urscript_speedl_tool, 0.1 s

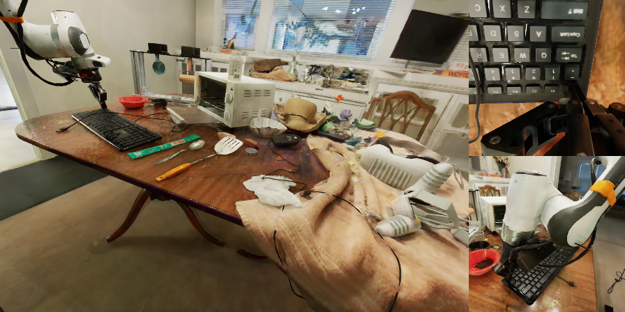R -574 258 903, 7 98 20, -78 -7 62, 0. Camera 294, 4 45 89, 100 -9 0

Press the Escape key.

speedl(in_tool([0.000, 0.000, 0.000, 0.00, 0.00, 0.00]), a=5)
rq_move(253)
